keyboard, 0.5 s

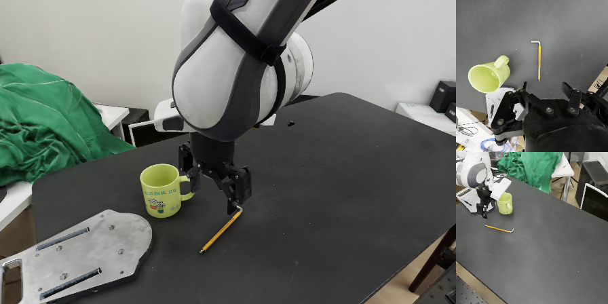R -18 375 389, 0 100 0, 79 -1 -61, 87. Camera 492, 2 56 83, 100 -3 0

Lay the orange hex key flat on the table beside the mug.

-
